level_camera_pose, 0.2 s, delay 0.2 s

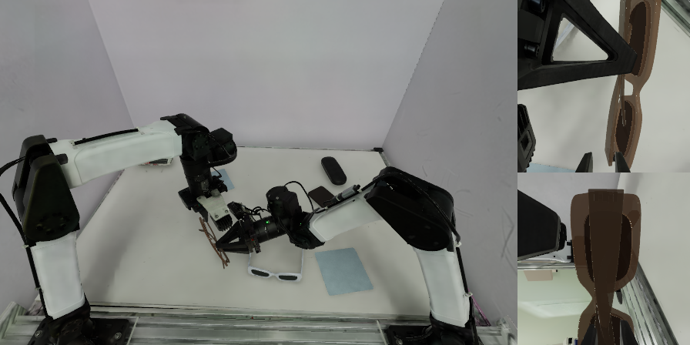R -84 548 349, -94 19 -28, 15 98 15, 15. L -120 510 412, 8 99 -7, -81 2 -59, 16. Camera 674, 1 66 75, 100 -2 0
R479637337406519472515598515015 L470627353508599493419502441016

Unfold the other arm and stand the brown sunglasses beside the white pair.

R479637337406519472515598515009 L468632352504599489419497442016
